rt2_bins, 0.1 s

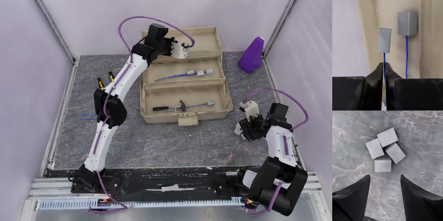R 235 -361 72, 52 21 -83, 53 -84 11, 49. L 604 14 247, 73 -46 -51, -54 6 -84, 2. Camera -166 -18 943, 50 3 -86, 2 -100 -2

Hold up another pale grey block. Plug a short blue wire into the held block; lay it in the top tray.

0 128 128 128 128 128 128 117 128 128 127 128 128 128 255
